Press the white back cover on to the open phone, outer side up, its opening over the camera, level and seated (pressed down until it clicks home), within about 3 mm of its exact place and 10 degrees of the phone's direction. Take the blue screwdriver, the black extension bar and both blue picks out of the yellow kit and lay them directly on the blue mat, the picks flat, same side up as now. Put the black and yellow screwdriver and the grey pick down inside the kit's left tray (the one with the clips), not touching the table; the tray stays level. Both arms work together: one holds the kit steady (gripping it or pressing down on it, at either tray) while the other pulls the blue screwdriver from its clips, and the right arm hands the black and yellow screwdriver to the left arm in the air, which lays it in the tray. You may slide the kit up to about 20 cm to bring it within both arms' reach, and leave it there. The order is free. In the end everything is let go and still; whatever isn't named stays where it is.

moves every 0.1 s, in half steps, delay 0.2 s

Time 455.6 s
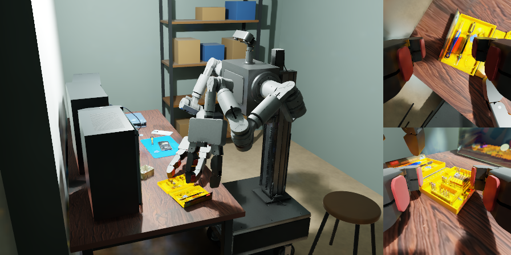C520 R489704628467527410406501534106e508670795 L514692591490592463420515559106e551624581

R500506500
R500506500
R500506500
R500506500
R500504500
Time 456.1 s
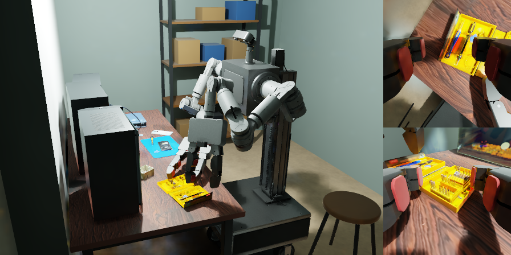C520 R489705628467527410406501534106e509671795 L514692591490592463420515559106e551624581

R500504500
hold
R502504501
R500500500
R500500500
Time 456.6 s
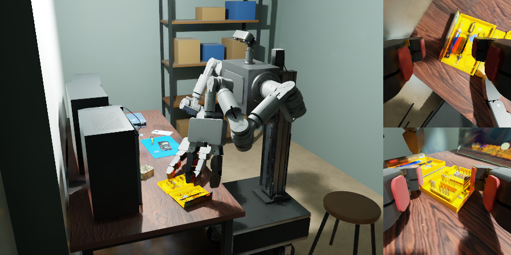C520 R488705628467527410406501534106e509671795 L514692591490592463420515559106e551624581

hold
hold
R500502500
R500504500
R492502510500494500500
R485504518500486500500
